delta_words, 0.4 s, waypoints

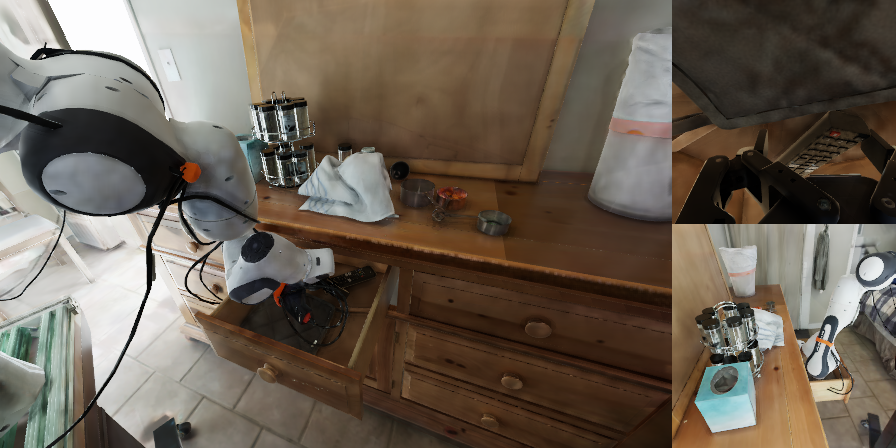R -42 588 582, 40 80 45, -69 -5 72, 88. Camera 342, -4 53 85, 100 7 0

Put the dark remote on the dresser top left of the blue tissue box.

R right 3 up 1 near 19 tipnear 3 cw 2 tipleft 2 close 1
